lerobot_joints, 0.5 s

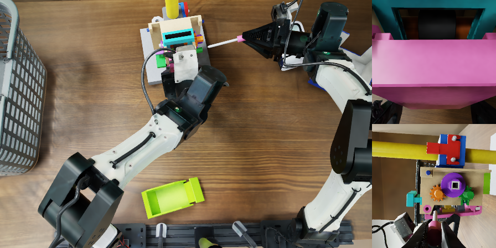R joints -4 116 77 13 -80 59, 468 -117 223, 23 97 -8, 7 -10 -99, 13. L joints -41 100 64 -7 -40 -32, 413 45 171, 85 12 -52, 15 -99 1, 61. Camera 44 41 903, 29 0 -96, -2 -100 0
{"right_j1.pos": -4.0, "right_j2.pos": 116.0, "right_j3.pos": 76.8, "right_j4.pos": 12.9, "right_j5.pos": -80.0, "right_j6.pos": 59.0, "right_grip.pos": 13, "left_j1.pos": -40.7, "left_j2.pos": 99.6, "left_j3.pos": 63.6, "left_j4.pos": -6.7, "left_j5.pos": -40.3, "left_j6.pos": -32.0, "left_grip.pos": 59}

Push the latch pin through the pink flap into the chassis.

{"right_j1.pos": -2.9, "right_j2.pos": 114.6, "right_j3.pos": 66.5, "right_j4.pos": 41.3, "right_j5.pos": -77.1, "right_j6.pos": 84.3, "right_grip.pos": 0, "left_j1.pos": -39.9, "left_j2.pos": 99.8, "left_j3.pos": 65.4, "left_j4.pos": -7.7, "left_j5.pos": -40.3, "left_j6.pos": -32.0, "left_grip.pos": 57}
